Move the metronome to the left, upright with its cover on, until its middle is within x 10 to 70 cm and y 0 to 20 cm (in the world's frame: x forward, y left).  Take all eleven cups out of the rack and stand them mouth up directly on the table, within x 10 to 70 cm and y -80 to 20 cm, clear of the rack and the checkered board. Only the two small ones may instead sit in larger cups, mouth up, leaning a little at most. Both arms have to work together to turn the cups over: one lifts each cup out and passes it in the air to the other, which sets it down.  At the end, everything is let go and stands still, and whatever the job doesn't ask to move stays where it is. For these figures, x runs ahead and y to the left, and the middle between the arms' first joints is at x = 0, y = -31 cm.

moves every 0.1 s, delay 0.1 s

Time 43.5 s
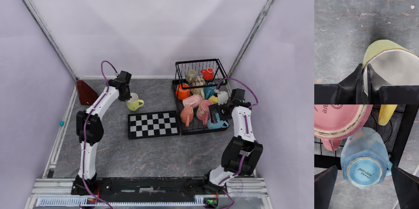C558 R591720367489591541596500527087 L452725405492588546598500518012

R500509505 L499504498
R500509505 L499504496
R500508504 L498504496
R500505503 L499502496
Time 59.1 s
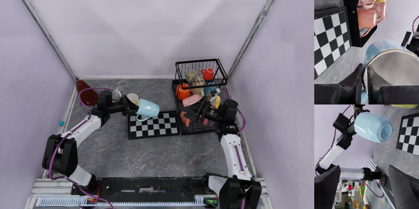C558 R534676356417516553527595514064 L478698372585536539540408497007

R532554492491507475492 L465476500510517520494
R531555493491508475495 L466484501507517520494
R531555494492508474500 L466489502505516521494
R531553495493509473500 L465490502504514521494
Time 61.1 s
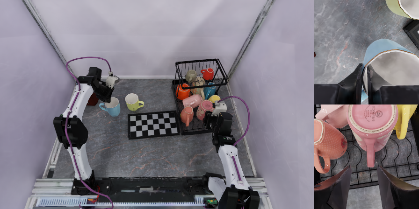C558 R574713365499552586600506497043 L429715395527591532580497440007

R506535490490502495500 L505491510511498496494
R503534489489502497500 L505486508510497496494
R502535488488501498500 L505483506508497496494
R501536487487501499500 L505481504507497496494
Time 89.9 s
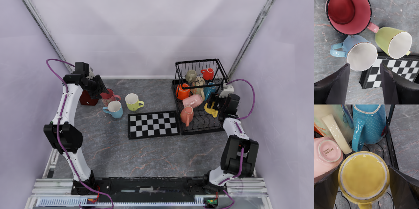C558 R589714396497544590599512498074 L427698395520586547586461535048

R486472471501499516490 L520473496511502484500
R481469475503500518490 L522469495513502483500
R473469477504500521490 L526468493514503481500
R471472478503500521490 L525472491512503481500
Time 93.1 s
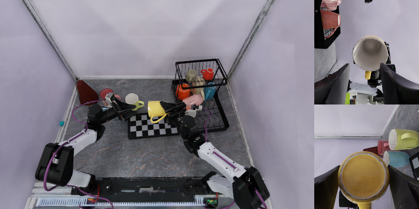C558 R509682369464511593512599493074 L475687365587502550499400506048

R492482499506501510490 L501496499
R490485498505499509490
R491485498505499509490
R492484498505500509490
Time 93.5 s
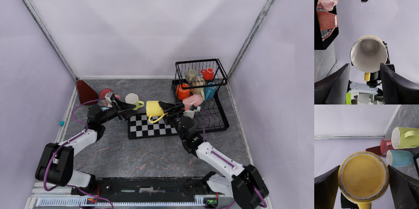C558 R506682368464510593509599493074 L475686365587500550498400503048

R491484498505500509490
R493483498505500508490
R497482499505500508490
R500481500506501508490
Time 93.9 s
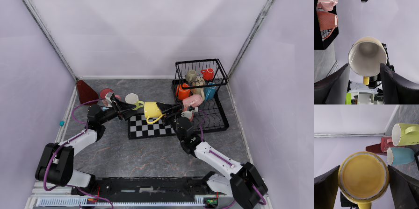C558 R504683368462510592508599492074 L475686365587500549498400503048

R500480500506501508490
R500480500506501508490
R500481500506501507490
R500483500505500507490
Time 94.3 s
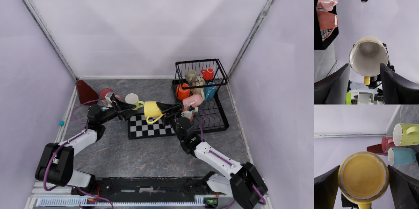C558 R504682368463509592506600493074 L475686365587500549498400503048

R500486500504500505490
R500491499503500504490
R500495499
hold
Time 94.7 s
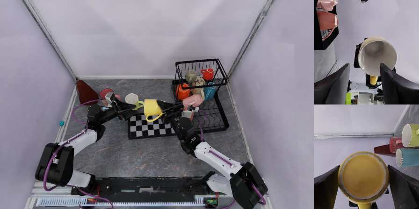C558 R504678368463503593501600497074 L475686365587500549498400503048

hold
hold
hold
hold
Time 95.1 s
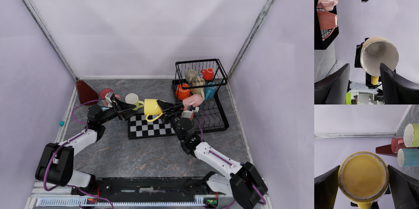C558 R504678368463502593500600498074 L475686365587500549498400503048

hold
L509499502
L518499504501500499500
L527499505501501498500
L529500508
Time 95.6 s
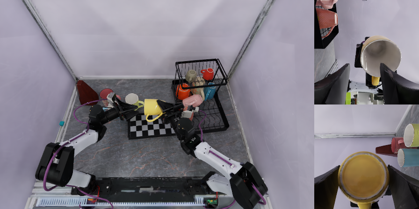C558 R504678368463502593500600498074 L478687364588501548499400504048

L520495511502499498500
L517488511504498497500
L515484510505498497500
L516486509505498497500
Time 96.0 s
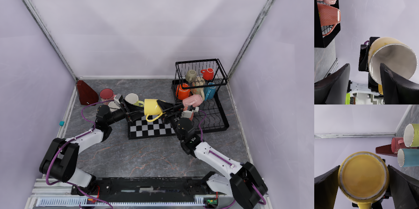C558 R504678368463502593500600498074 L485690364588503547500400507048

L512488508504499497500
L510489509504498497500
L508489509504498497500
L510488508504499497500
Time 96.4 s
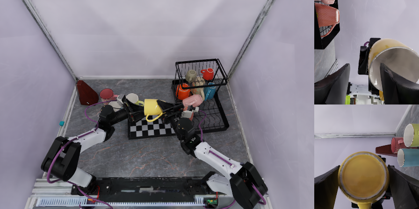C558 R504678368463502593500600498074 L489690364588503547500400507048

L510488507504500497500
L510488507504500497500
L510489506504500497500
L508489506504500497500
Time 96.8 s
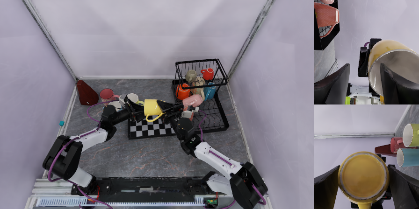C558 R504678368463503593501600497074 L492691364589503546500400507048

L505488506504499497500
L503486507505499497478
L502486507505499497478
L502486507505499497483
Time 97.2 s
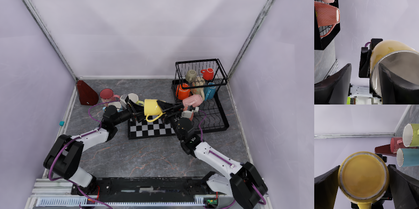C558 R504678368463503593501600497074 L493691364589503546500400507035

L502486507505499497500
L502488506504500497500
L501493504502500498500
L500498502
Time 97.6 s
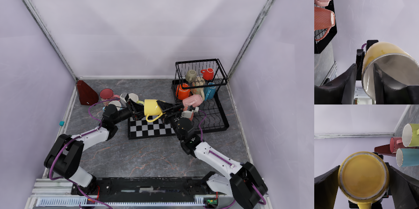C558 R504678368463503593501600497074 L493688365588500547498400503026

L500500500499500500484
L500500500499500500484
L500500500499500500488
hold
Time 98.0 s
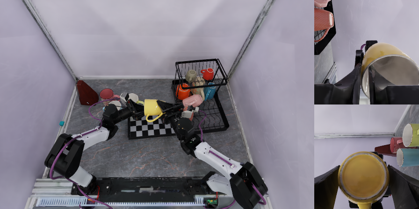C558 R504678368463503593501600497074 L493688365588499547498400503011

hold
hold
L500500500500500500489
L499500500500500500489
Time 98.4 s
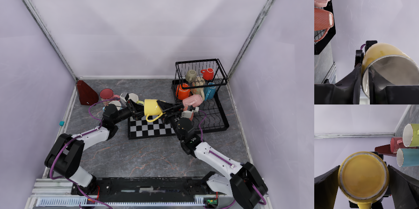C558 R504678368463503593501600497074 L493688365588499547498400503010

L499500500499500500491
L499500500498500499492
L499500500498500499492
hold
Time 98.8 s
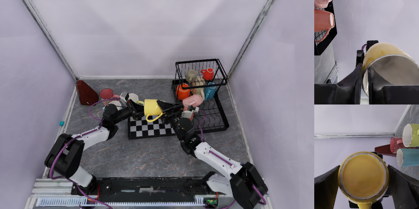C558 R504678368463503593501600497074 L493688365588499547498400501009

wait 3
R500500500500500500514
R500500500500500500514
R500500500500500500513
R499507501 L500498499503500500495
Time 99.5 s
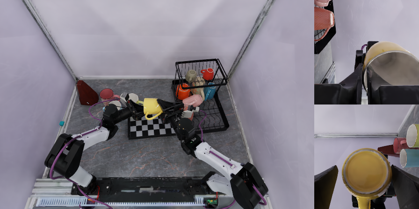C558 R504676368463500593499600500086 L493688366588500547497400506006

R499509501497500498500 L500499499505500501495
R499509501497500498500 L500499499505500502495
R499508501497500498500 L500499500505500502495
R505514489496501496500 L500499500505500501495
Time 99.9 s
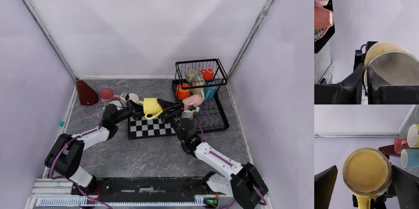C558 R504676368463500593499600500087 L493688366588500547497400507006

R512518476495502494500 L500499499504500501495
R513518475495502494500
R518521470494502492500 L494503499500501504495
R520527471493502488500 L488508500497501508495
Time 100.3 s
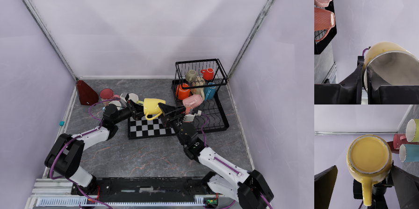C558 R506675361462500593499600500087 L493688366588500547498400504006

R521535465492501485500 L483514498495502512495
R517533472492501485500 L484508498496502510495
R519535476492500480500 L475499496497503511495
R521539479492499475500 L468493495499504513495
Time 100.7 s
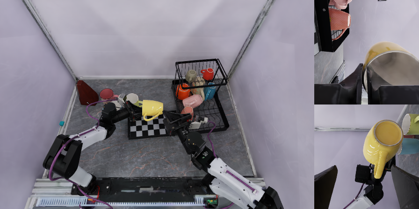C558 R511675350461502592503600499087 L489696367587513548509401510006

R522541479492499474500 L465489495499504514495
R522538482493498473500 L461486496500503515495
R519541487493497472500 L460489493499504516495
R517542492492496471500 L461493491498505517495
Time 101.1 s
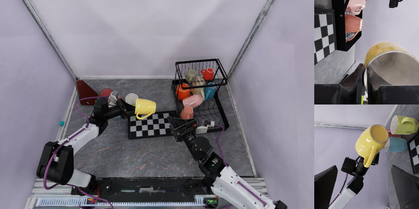C558 R517677343461507592517599499087 L477695369583525550523403510006

R518540498492496471500 L458495491497505517495
R518532500494496473500 L458494490496505517495
R516524501496496475500 L460493488496506516495
R515522503496495475500 L460492487496506516495
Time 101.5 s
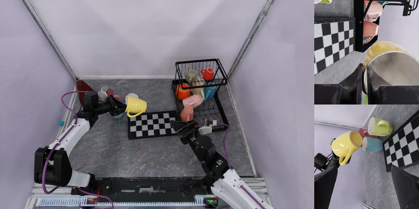C558 R523685343463520591538592495087 L462695372575540552541409511006

R516522505496496475500 L460493487496506516495
R516522508496496476500 L462497488495505515495
R516525511496497475500 L461502491493504516495
R515525512495496475500 L459506492492503517495
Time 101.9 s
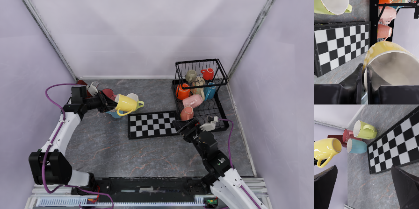C558 R528688345467527590554584495087 L449691374567551553556418509006

R515523513496497476500 L460506493491502516495
R516521514496497476500 L459504493492502516495
R517521515496497476500 L459503493492502516495
R517520515496497476500 L461503492492502515495
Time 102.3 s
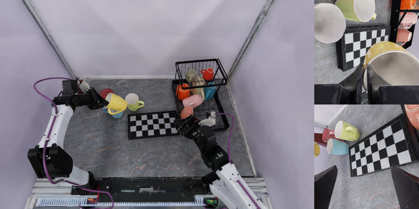C558 R532694350472536589570571493087 L434691377555564553571430511006

R517520516496498476500 L460503493492501515495
R517520516496498476500 L459504492492500516495
R518519516496498477500 L462503493492500515495
R521518518496499476500 L461504494493500515495
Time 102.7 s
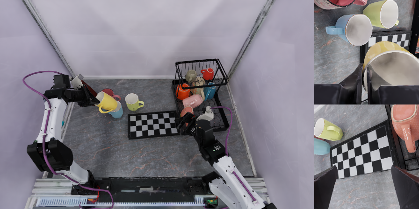C558 R535699354477544587582556493087 L420692380541574553582445513006

R522518519497500475500 L460504495493500515495
R521515519498500476500 L461505495493500515495
R522515519498501476500 L459506496494499515495
R522514521498501476500 L459507496494499516495
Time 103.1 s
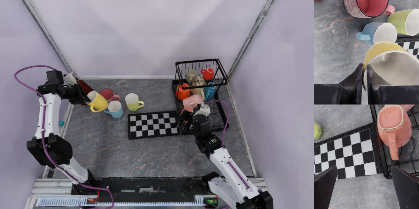C558 R539705359485551585592539493087 L407692382526581553591461515006

R522511522499501477500 L460507497494499515495
R521510523499501478500 L459509499495498516495
R521510522499501479500 L459511501496498516495
R521510522499501479500 L459513501497498516495
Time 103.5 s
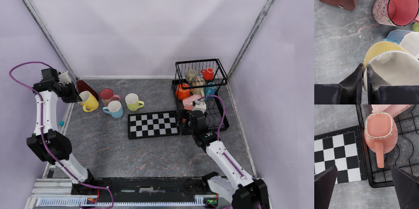C558 R543710364494556583598520494087 L393695385510585551596477518006

R518509519499501482500 L459517506499498515495
R516508516499502485500 L460522508500497514495
R514507513499502488500 L462528509500497513495
R512503510500502491500 L474540504499498508495
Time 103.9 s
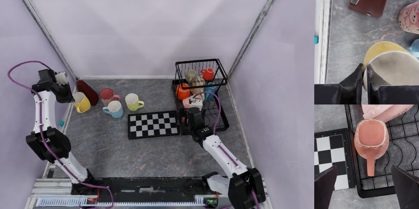C558 R546714368501558582600506495087 L381699387495585552598493520006

R510501508500502494500 L485544502498499504495
R509499506500502496500 L494541500
R508499505500502496500 L498531500
R508500505500502496500 L500523499500500499495
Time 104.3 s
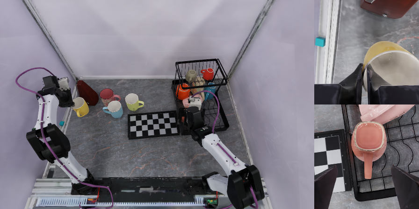C558 R546714369502558582600503495087 L377712387490586549598498522006

R508501504500502496500 L501519497
R507501504500502497500 L502516494498500498495
R505500502 L503514493497500498495
R503499501 L503512492497500498495
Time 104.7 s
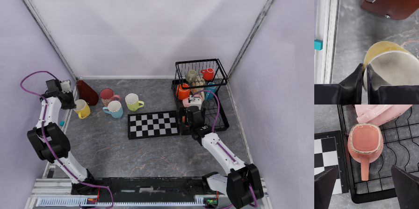C558 R548715370505558581600500494087 L376717387490586550598499522006

L504512491497499497495
L504514490496499497495
L504514489496499497495
L504511491496500497495
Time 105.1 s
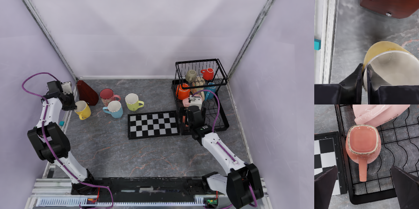C558 R549715371506558582600499493087 L377720387490586549598499521006

L504508492497500497495
L503506492497500498495
L503506493497499498495
L503506492497499497495
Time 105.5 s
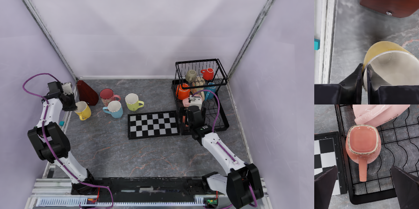C558 R549715371506558582600499493087 L377721387490587549598499521006

L503506492497499497495
L504505492497500497495
L503504493497500498495
L503502495498500498495
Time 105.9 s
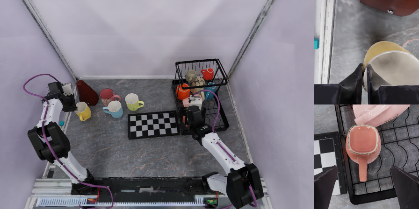C558 R549715371506558582600499493087 L377722386491587548598499522006

L503501496
L503501496
L503500497
L502500499
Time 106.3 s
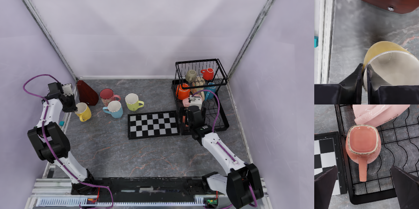C558 R549715371506558582600499493087 L377722385491588547598498522006

hold
hold
hold
hold
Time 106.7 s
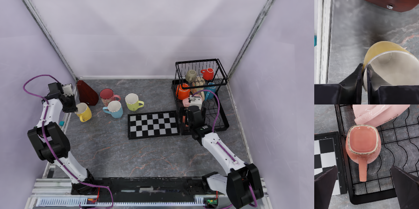C558 R549715371506558582600499493087 L377722385492588546598497522006

R498503512502500501500 L500503502
R497507524503500502500 L499507503
R498514532503500502500 L500510502
R498520535 L499511503
R498519530501499501500 L499510504
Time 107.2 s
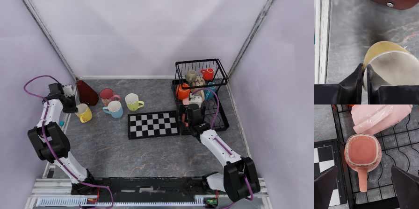C558 R549718376507557582600500491087 L378724384493589545598497522006

R498514526501498501500 L498508505
R497508519 L498505506
R498506514500498500500 L498503506
R497504508 L498500507503500501514
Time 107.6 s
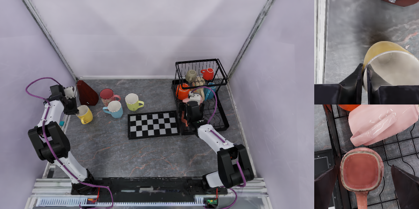C558 R550723383507557582600501490087 L378727383493589544598497522006

R497504505 L498499508503500501508
R497504502 L498499507502500501506
R497504501 L496500505
R497504501 L496501504
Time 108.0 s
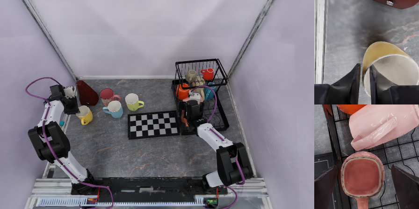C558 R550723384507557582600501490087 L379726384494589546598496522014

R497504501 L496501503
R498504501 L497501503
R498503501499499500492 L497501502500500502513
R499501500500499500492 L497501502500500502513
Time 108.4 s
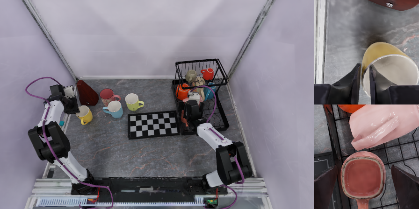C558 R550724384507557582600501492087 L378726384493588547598496522015

R499499500500500500494 L498501501500500501510
hold
hold
hold
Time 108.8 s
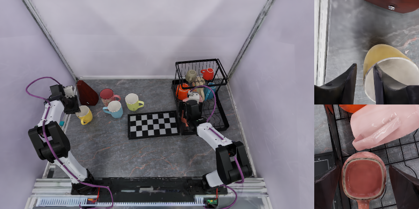C558 R549724385506557582600501492080 L378726385492588547597497522026

R500500499500500500486 L503490494497500499500
R500500499500500500486 L506480489494500497500
R500500499500500500471 L511467488495500495500
R500500499500500500478 L515461486495500492500
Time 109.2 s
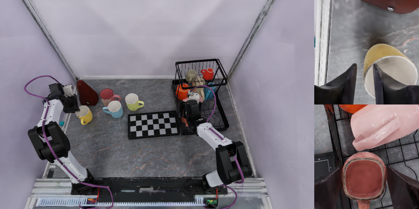C558 R549724385506557582600501492070 L377722386492588547597497522026

R500501499500500500478 L520462483495501490500
R501497498499500500478 L529462483496501485500
R501493496 L537463484498502481500
R501490495497500500490 L543463485500502478500
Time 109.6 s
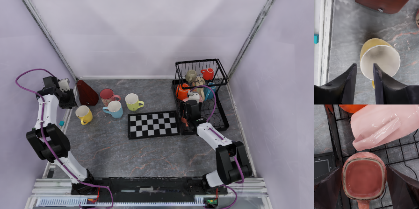C558 R549724385506557582600501492070 L379711385496588547597492522026

R502483492497499501490 L549466484501502475500
R504477489497498503490 L554466484502502473500
R505475490499498504490 L552469485503502476500
R509464486500499508490 L555467485504503475522
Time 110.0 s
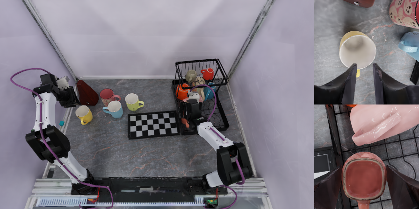C558 R550723382505562578600500493070 L389704384513587548594474522026

R512454484503499513490 L558467485505503474522
R511453485504499514490 L553473484504503476517
R509448484506500518490 L556479482503504475500
R505448484506500520490 L557482483503504474500
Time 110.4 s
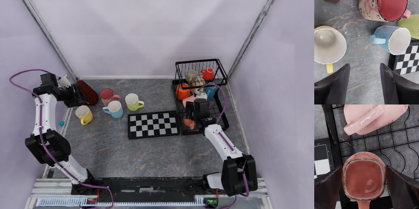C558 R555716376501564576599508493070 L400697382529580552588456519048

R501453484505500520490 L553484486503504476500
R496454483506500522490 L554481487504504475500
R490454483506500524490 L555478488505503474500
R487460485506499523490 L551480488505503476500
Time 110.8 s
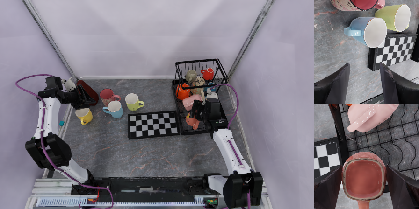C558 R558706371493563578597524490070 L413696380544573552578440517048

R483460486506499524490 L553478488506504475500
R480459488507500525490 L553477489507504475500
R480461490507500523490 L548479489506504476500
R476461492507500524490 L550478488506504475500
